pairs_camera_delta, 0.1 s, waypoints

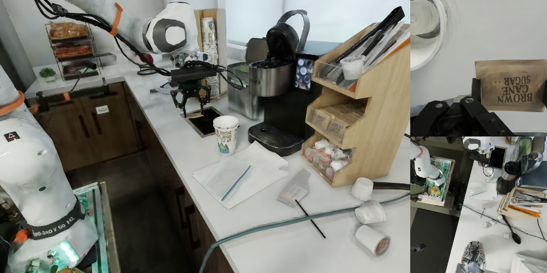R -40 -81 822, 10 87 48, -98 17 -11, 58. Camera 480, -9 -86 -50

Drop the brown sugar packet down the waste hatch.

position x=+12 y=-18 z=+70 rotation rx=+1.0 ry=-0.1 rz=+1.1 grip=-28
